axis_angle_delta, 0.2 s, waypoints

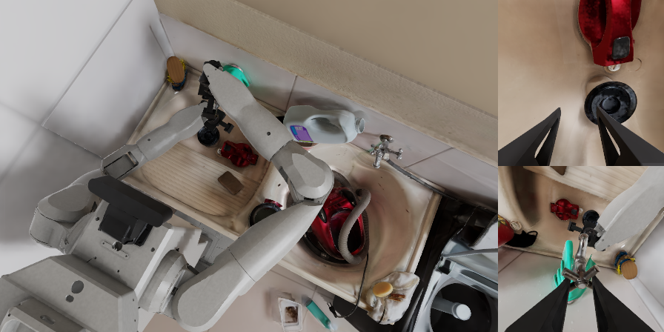R 591 94 531, 10 10 -99, -30 95 6, 34. L 607 139 158, 13 -8 -99, -99 9 -13, 57. Camera 202 -247 1549, 20 10 -97, 47 -88 0

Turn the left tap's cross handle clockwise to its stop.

right position: 0.0 -0.1 -0.1; rotation: 0.10 0.11 -0.99 37.9; gripper: 2.7
left position: 0.0 0.1 -0.1; gripper: 5.8
